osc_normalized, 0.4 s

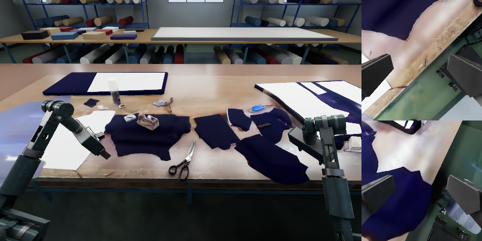R 625 -557 141, 29 -55 -79, -89 -46 -1, 80. L 643 350 142, 24 -24 -94, -71 -71 0, 80. Base. Head 0 36. Camera 105 1 692, 81 1 -58, 1 -100 0

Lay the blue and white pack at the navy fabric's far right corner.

[0.000, 0.000, 0.000, 0.000, 0.000, 0.000, -0.98, 0.000, 0.000, 0.000, 0.000, 0.000, 0.000, -1.00, 0.095, 0.011, -0.002, 0.000, 0.000]
